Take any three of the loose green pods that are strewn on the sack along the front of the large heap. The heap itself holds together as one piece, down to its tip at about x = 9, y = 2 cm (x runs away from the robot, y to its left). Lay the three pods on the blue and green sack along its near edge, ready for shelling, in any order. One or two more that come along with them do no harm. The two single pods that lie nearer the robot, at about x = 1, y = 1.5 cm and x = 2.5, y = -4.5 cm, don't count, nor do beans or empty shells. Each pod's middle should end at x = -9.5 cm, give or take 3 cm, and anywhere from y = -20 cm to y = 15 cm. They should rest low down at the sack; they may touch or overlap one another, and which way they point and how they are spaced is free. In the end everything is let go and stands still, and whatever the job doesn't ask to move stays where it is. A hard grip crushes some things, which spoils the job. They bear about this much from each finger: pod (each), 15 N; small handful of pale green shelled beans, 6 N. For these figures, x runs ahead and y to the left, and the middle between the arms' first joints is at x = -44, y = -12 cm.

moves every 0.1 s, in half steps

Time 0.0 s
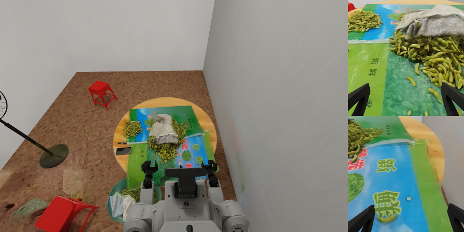C550 R574812378501539592600496501089e571798220 L445807376495535593600500505089e458798217

L502502501498506499460
L505504504494514500460
L510506508489526501460
L505506510486534504465
L507504515483542505482
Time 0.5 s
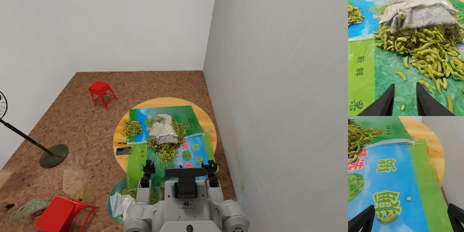C550 R574812378501539592600496501089e571798220 L449809376514543589599498485024e446798220

L507506517480546508494
L509508518480550510500e346486565
L511508518479554512500e335476578
L513510517478560514500e326462592
L518512517476566515500e318450608
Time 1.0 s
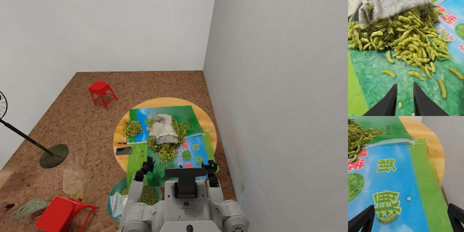C550 R574812378501539592600496501089e571798220 L452811378539555574589499454020e419795231

L515514518476570519500e314436626
L511514518475574523500e315422643
L508516520476578528500e320410660
L506516519474582531500e330402672
L501516522477586535500e345396683
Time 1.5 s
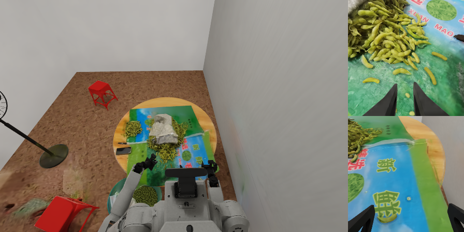C550 R574812378501539592600496501089e571798220 L459815379557566548566498425020e397787249

L495514526478586539500e367394689
L488514528483588543500e392398689
L487516525484590545500e415406689
L485516524486590546500e435414681
L479514523488578540500e449424658
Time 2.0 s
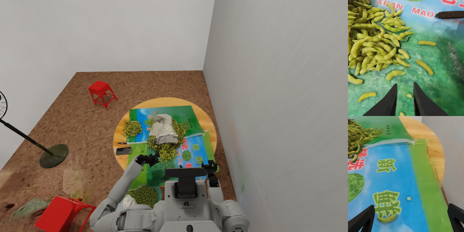C550 R574812378501539592600496501089e571798220 L463818381560576523535500406020e385778270

L479514524491582545500e465432655
L480514527493582544500e479438653
L476510528496572541500e486448633
L481510529498576542500e500454633
L487510531502580543500e510460630
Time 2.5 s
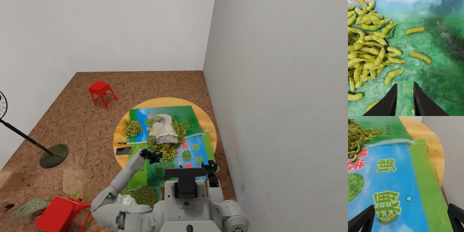C550 R574812378501539592600496501089e571798220 L464821382552586501501500400020e383773286

L491510533506584544500e519464629
L496508535508586543500e525466623
L501508539513586543500e529468618
L510508539516586539500e532470609
L512510538519584538500e532472598
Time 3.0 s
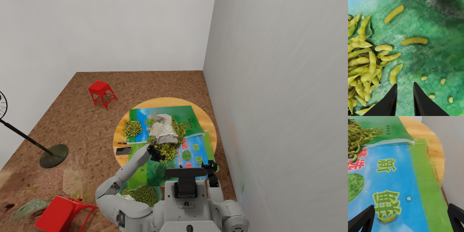C550 R574812378501539592600496501089e571798220 L464826384528595486455500411020e386768303

L512514540520580533500e531476583
L514516539522572527500e527480569
L517518531519552517500
L514522522513534511500
L507530511506518506500
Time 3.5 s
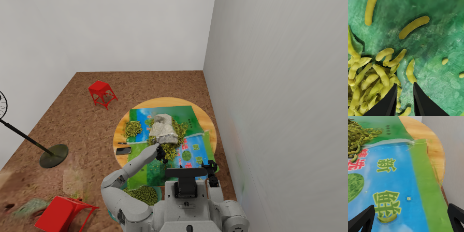C550 R574812378501539592600496501089e571798220 L467832389506599492419500441020e391766314

L500534506503508503500
L502516505e500494506
L499506502e497492508
hold
L498490512
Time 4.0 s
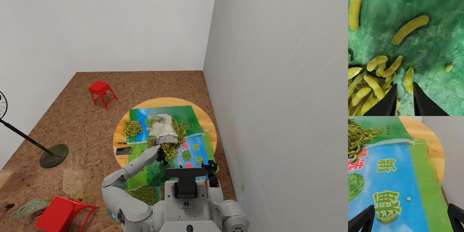C550 R574812378501539592600496501089e571798220 L467837389505600492418499443020e392766314

L499490510
L500494506
L499496504
L499498502
L499498502
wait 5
L498510495
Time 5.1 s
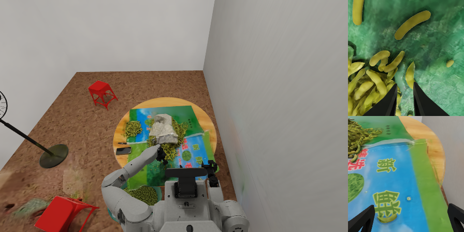C550 R574812378501539592600496501089e571798220 L467836390505600493418500443020e391766315

L497518490
L496522488
L494520487
L496520488
L496522492
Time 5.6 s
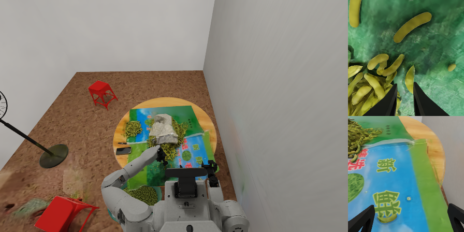C550 R574812378501539592600496501089e571798220 L467838389506600493418501443020e391766314

L498522495
L498520493
L499518491
L499514491e497496503
L500512494e499494504
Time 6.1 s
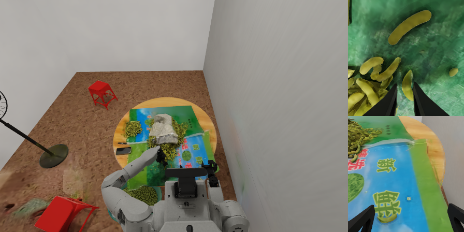C550 R574812378501539592600496501089e571798220 L467842388505600493418500443020e391767314

L499508496
L499498504
L499498504
hold
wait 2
L500500500500500500490
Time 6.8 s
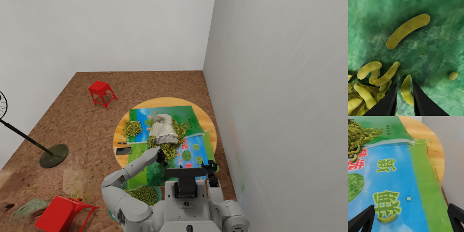C550 R574812378501539592600496501089e571798220 L467842388505600493418500443018e391766314

L500502500500500500490
L500500500500500500494
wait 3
L500492500
L500484500
L499464502
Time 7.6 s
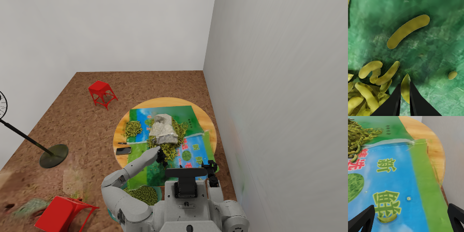C550 R574812378501539592600496501089e571798220 L467841388505600492418500443011e391766314

L497448503
L496462505
L496484505
hold
L498504495
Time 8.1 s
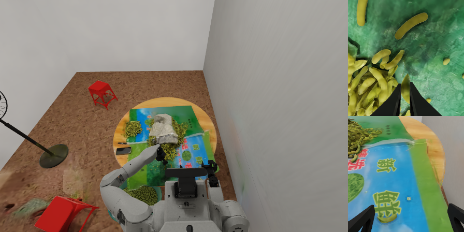C550 R574812378501539592600496501089e571798220 L467834389506600494418501443011e390764315

L499504496
L499504496
L499502496
hold
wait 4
L500498487500508500500
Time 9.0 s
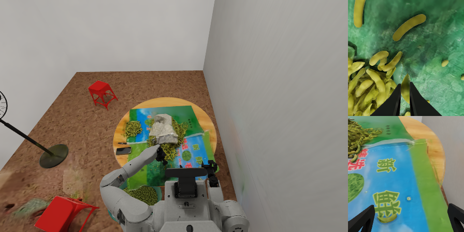C550 R574812378501539592600496501089e571798220 L467834388505600493418500443011e389764314

L500494475500516500500
L502490452498530499500
L502486439498538499500
L500486426498546499500
L500486420498550499500
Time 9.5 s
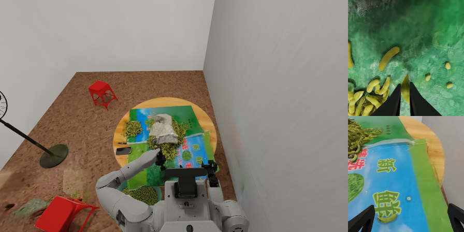C550 R574812378501539592600496501089e571798220 L468831375504599490405501470011e384761311

L499490417496550499500
L499494417496550499500
L501502418497552501500
L502506416497552501500
L505518425496544499500e483486488
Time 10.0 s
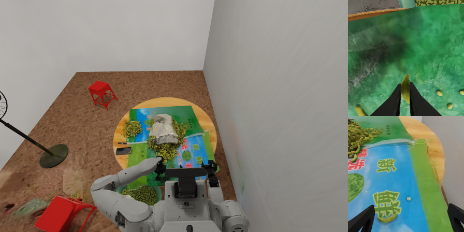C550 R574812378501539592600496501089e571798220 L468832354498599487401500514011e378758305

L503526436496538499500e487488494
L497532465500524500500
L498528493504514501500
L503524499502506501500
L503520497e502494511
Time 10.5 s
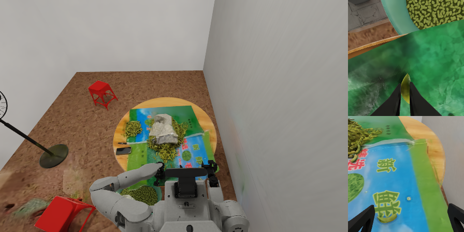C550 R574812378501539592600496501089e571798220 L467839346495599486404499529011e377757303

L508510496499502497507e502492513
L506498508501502498507
L504490520504500499505
L502494511
L502496505
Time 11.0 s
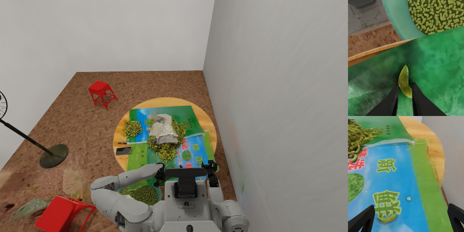C550 R574812378501539592600496501089e571798220 L467841345496599485404500529017e377757305

L504496506
L502498505
L501498504
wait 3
L500482500
L500464500
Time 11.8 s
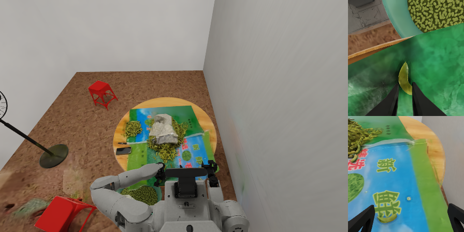C550 R574812378501539592600496501089e571798220 L468839346495599486405500530017e378756306

L505440523501494498500
L503428546505490498500
L508450594511480498500e508476543
L510478624513474498500e525490551
L513496638513470498500
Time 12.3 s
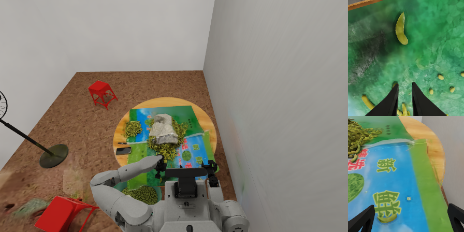C550 R574812378501539592600496501089e571798220 L468828365498600492401499515017e379752313

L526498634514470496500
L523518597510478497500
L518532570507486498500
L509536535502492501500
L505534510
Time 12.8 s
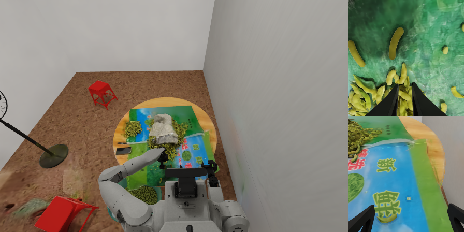C550 R574812378501539592600496501089e571798220 L472832385500600499400500501017e388756321

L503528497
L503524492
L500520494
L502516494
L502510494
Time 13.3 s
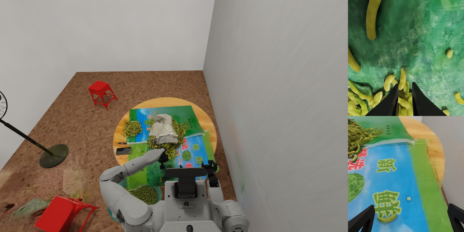C550 R574812378501539592600496501089e571798220 L472836385500600499400500500017e388757320

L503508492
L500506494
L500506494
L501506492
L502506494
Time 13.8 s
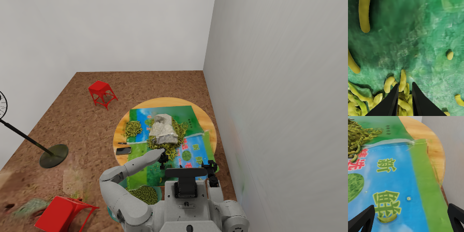C550 R574812378501539592600496501089e571798220 L472836384500600499400500500017e389758320

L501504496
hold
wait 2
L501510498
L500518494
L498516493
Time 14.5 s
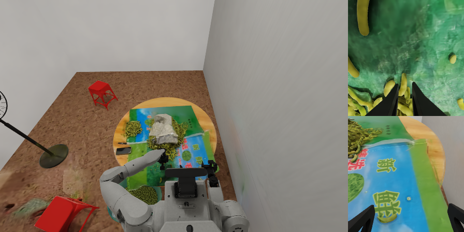C550 R574812378501539592600496501089e571798220 L473838384500600499400500501017e389758320

L500514494
L500512500
L499512504
L498512499
L498508506
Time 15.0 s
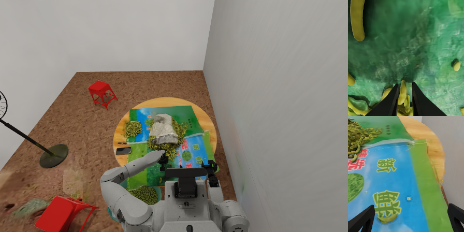C550 R574812378501539592600496501089e571798220 L472841383500600498400500500017e389759320

L501504511
L500500517
L501496511e501490511
L500496506e497488508
L499494508
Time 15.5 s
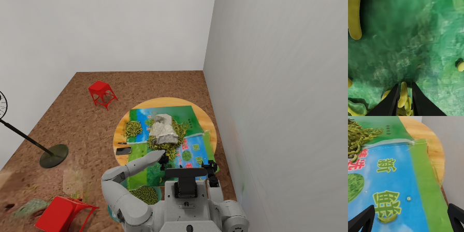C550 R574812378501539592600496501089e571798220 L473842384500600498400500501017e390759321

L499494508
L499496504
L499496504
L499496504
L499498504
L499498502
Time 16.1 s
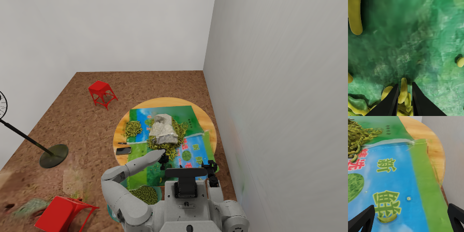C550 R574812378501539592600496501089e571798220 L473842385500600498400500501017e390759321

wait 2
L501500498
L501502498
hold
L501504498
L501504498502500501491
L501504498500500500491
L499504497500500500495
hold
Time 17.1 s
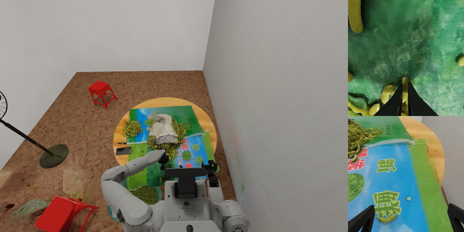C550 R574812378501539592600496501089e571798220 L473842385500600499400500500007e390758321

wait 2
L499498496
L501494492
L501468492
L498446493
L498458499
L495474513
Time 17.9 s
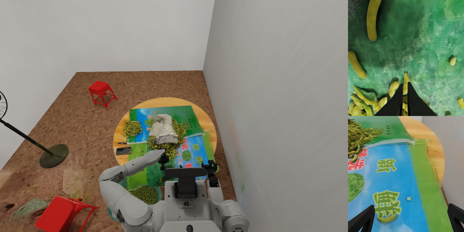C550 R574812378501539592600496501089e571798220 L474835383501600498400501501006e388757321

L497492509
L497498503
L497498503
hold
L501514498500500500512
L501526496500500500512
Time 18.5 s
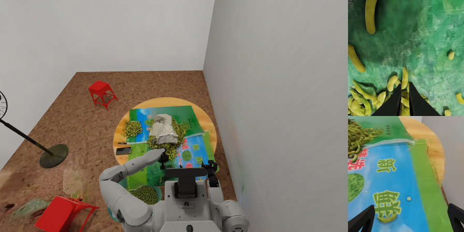C550 R574812378501539592600496501089e571798220 L473835384500600499400500500013e388756321

L501526496500500500508
L501526490
L506520494
L505516498
L505516498
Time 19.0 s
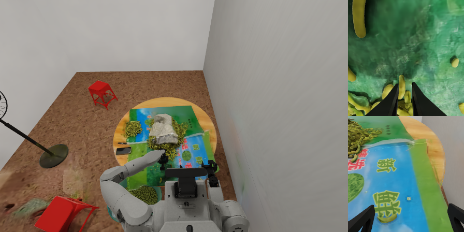C550 R574812378501539592600496501089e571798220 L472840384500600499400500500017e389758320

L504516495
L504516495
L504510501
L503504510
L505502510
